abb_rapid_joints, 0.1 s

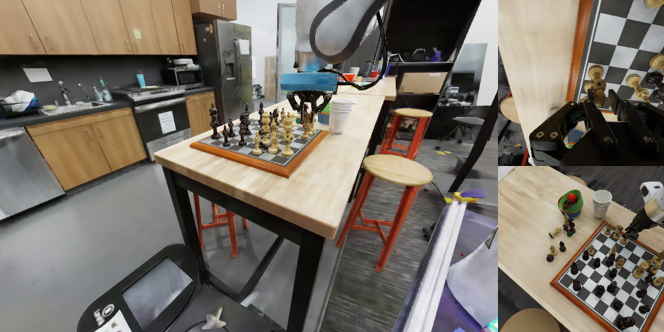R joints -1 -7 -11 -140 -27 143 76, 493 -147 91, 12 -28 -95, 93 38 0, 30. Camera 152 424 271, 65 -58 -49, -67 -74 -3
MoveAbsJ [-1.4,-6.9,-11.0,-140.3,-27.2,143.0,75.7], vmax, fine, tool0;
g_MoveTo 29.5;

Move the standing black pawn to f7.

MoveAbsJ [-1.2,-7.5,-11.0,-139.3,-26.5,141.4,74.8], vmax, fine, tool0;
g_MoveTo 30.6;
